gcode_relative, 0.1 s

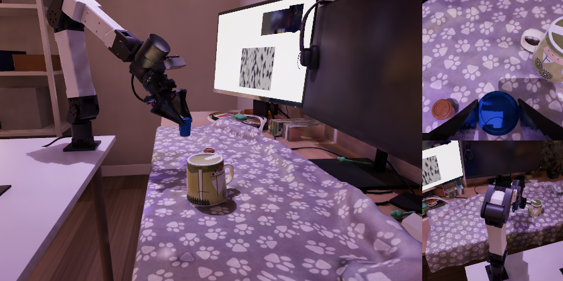R 316 -225 149, 60 -36 -72, -55 -83 -4, 37. Camera 279 -948 295, 14 95 -27, 99 -14 0

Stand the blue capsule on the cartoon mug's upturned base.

G91 G1 X-1.2 Y-16.3 Z2.2 A0.1 B0.2 C-2.3 S24.0
